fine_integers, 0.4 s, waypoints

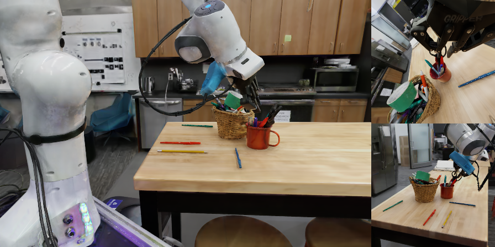R 507 -237 160, 62 -14 -77, -78 -23 -58, 27. Camera -200 -502 306, 76 59 -26, 61 -79 -2
50689,-23700,16031,-20842,17251,-8621,2663

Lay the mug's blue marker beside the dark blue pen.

53037,-22946,12686,-20729,17424,-8784,2746
